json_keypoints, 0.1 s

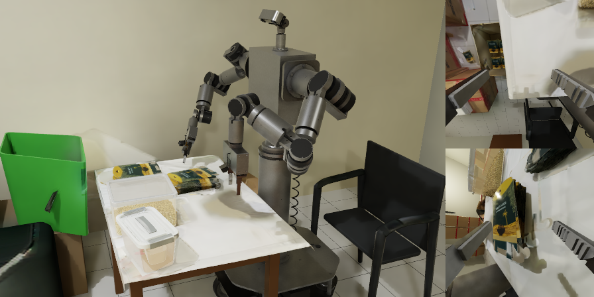R 356 -314 89, 39 74 -55, 11 -63 -77, 78. L 383 432 251, 2 -1 -100, -4 -100 1, 78. Camera 905 1739 908, -32 -88 -34, -94 34 0
{"right": {"points": [309.4, -403.0, 154.7, 351.1, -283.6, 126.6, 361.4, -344.9, 51.2]}, "left": {"points": [381.2, 433.5, 371.5, 381.4, 383.6, 251.9, 385.3, 481.3, 251.1]}}

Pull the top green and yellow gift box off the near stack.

{"right": {"points": [287.0, -404.8, 149.0, 322.6, -282.1, 128.2, 334.9, -337.8, 49.1]}, "left": {"points": [381.1, 433.4, 371.2, 381.2, 383.6, 251.6, 385.1, 481.1, 250.9]}}
